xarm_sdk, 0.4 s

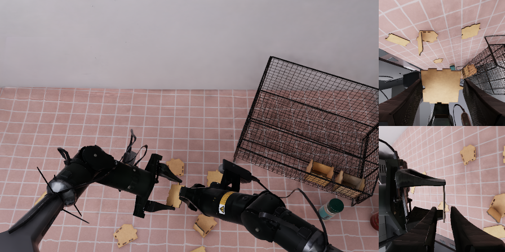R 234 5 196, 33 60 -73, -8 -75 -65, 19. L 251 45 162, -8 -76 -64, 95 -26 18, 57. Camera 18 8 939, 47 0 -88, 0 -100 1
right.set_servo_cartesian([234.2, 5.1, 196.0, -138.2, -11.3, -16.2])
right.set_gripper_position(162)
left.set_servo_cartesian([251.3, 44.6, 161.6, 164.5, 48.1, 63.3])
left.set_gripper_position(487)

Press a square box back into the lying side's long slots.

right.set_servo_cartesian([241.2, 24.0, 171.2, -138.8, -10.9, -15.5])
right.set_gripper_position(166)
left.set_servo_cartesian([251.2, 44.7, 161.4, 164.5, 48.1, 63.3])
left.set_gripper_position(394)
